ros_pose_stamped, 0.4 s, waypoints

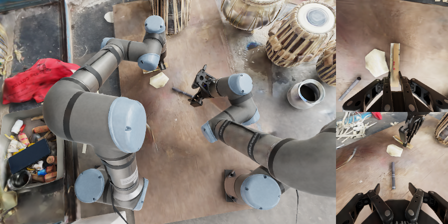R 422 -86 63, 21 47 -86, 91 -41 0, 88. L 577 79 32, -2 0 -100, 94 33 -2, 26. Camera 82 -3 968, 26 4 -97, 3 -100 -3
right_pose: {position: {x: 0.4216, y: -0.0864, z: 0.0627}, orientation: {x: -0.809, y: -0.525, z: -0.222, w: 0.144}}
right_gripper: {position: 0.0876}
left_pose: {position: {x: 0.5769, y: 0.0788, z: 0.0323}, orientation: {x: -0.578, y: -0.816, z: 0.007, w: 0.006}}
left_gripper: {position: 0.0264}

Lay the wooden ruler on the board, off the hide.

right_pose: {position: {x: 0.4196, y: -0.0907, z: 0.0706}, orientation: {x: -0.808, y: -0.526, z: -0.223, w: 0.145}}
left_pose: {position: {x: 0.5875, y: 0.0826, z: 0.0277}, orientation: {x: -0.578, y: -0.816, z: 0.002, w: 0.002}}
left_gripper: {position: 0.0000}
